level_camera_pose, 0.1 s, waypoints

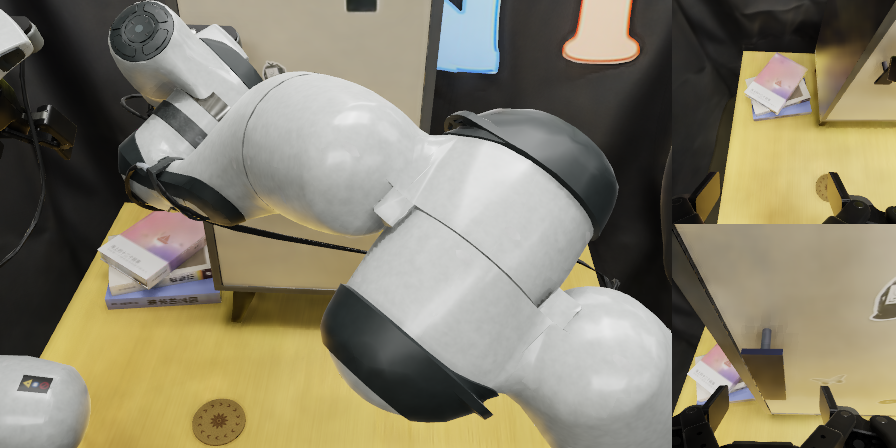R -186 551 860, 3 75 66, 100 1 -5, 79. L -395 500 720, 6 87 49, 100 -2 -7, 90. Camera 1080, 0 65 76, 100 0 0
R453638465503575566600501495079 L401625430506587549600498493090

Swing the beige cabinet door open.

R453638470504573568600500494080
